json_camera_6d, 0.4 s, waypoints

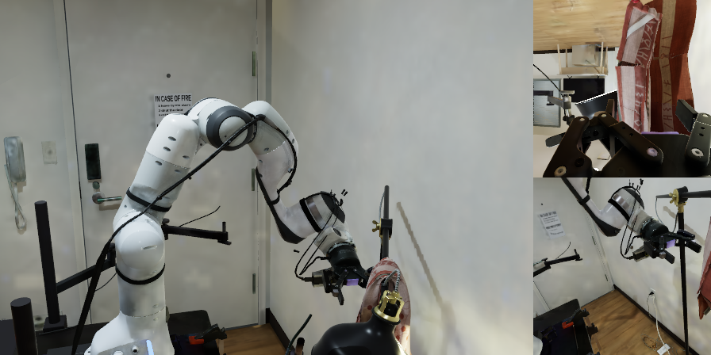R 226 303 1280, 14 57 -81, 99 -4 15, 82. Camera 850, 0 -96 -26
{"arm": {"position": [0.226, 0.303, 1.280], "rotation": [-0.052, 0.824, 0.564, 0.988, -0.039, 0.148], "gripper": 0.082}}

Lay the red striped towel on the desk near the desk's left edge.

{"arm": {"position": [0.238, 0.362, 1.210], "rotation": [-0.060, 0.816, 0.575, 0.987, -0.039, 0.159], "gripper": 0.082}}
